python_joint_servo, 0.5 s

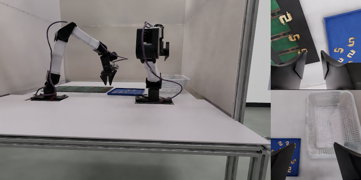R joints -11 34 47 -38 -6 -2, 233 -332 236, 90 -7 -43, -8 -100 0, 94. L joints -50 106 76 -40 -12 -31, 263 18 59, 37 -12 -92, -29 -96 1, 37. Camera -890 -273 226, 98 8 -18, 8 -100 0
right.servo_j([-0.186, 0.594, 0.824, -0.666, -0.096, -0.038])
right.gripper.move(0.094)
left.servo_j([-0.880, 1.842, 1.328, -0.705, -0.213, -0.545])
left.gripper.move(0.037)

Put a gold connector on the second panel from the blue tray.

left.servo_j([-1.031, 1.945, 1.433, -0.730, -0.268, -0.629])
